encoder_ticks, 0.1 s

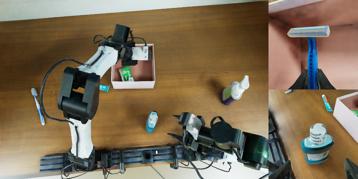R joints 63 10 29 -50 2 1, 89 -89 194, 42 76 -50, 88 -48 0, 62. L joints -22 121 86 -27 20 73, 443 5 63, 28 -49 -83, -93 7 -36, 11. Camera -3 45 865, 33 -1 -94, -8 -100 -1
2761,2156,2383,1475,2069,2063,62,1793,3423,3032,1741,2278,2879,11

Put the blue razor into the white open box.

2761,2156,2383,1475,2068,2063,62,1795,3456,2971,1811,2273,2877,4
